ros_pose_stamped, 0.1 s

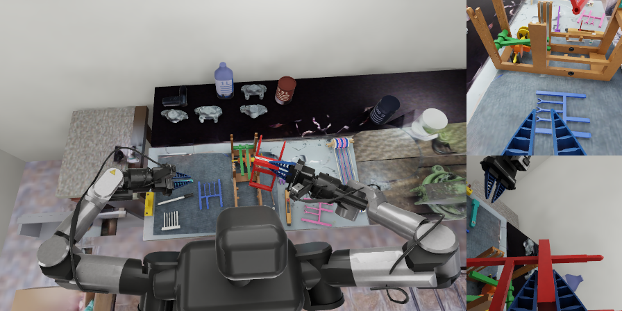R 337 -139 276, 50 86 -12, 51 -18 84, 15. L 344 178 151, 15 -85 -50, -99 -17 0, 15. Camera 21 -1 1133, 39 -1 -92, -6 -100 -2
right_pose: {position: {x: 0.3369, y: -0.1390, z: 0.2765}, orientation: {x: -0.386, y: -0.639, z: -0.665, w: 0.014}}
right_gripper: {position: 0.0150}
left_pose: {position: {x: 0.3444, y: 0.1779, z: 0.1507}, orientation: {x: 0.663, y: -0.557, z: 0.382, w: 0.323}}
left_gripper: {position: 0.0155}

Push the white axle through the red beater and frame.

right_pose: {position: {x: 0.3138, y: -0.0978, z: 0.2584}, orientation: {x: -0.236, y: -0.693, z: -0.682, w: 0.008}}
right_gripper: {position: 0.0000}
left_gripper: {position: 0.0154}
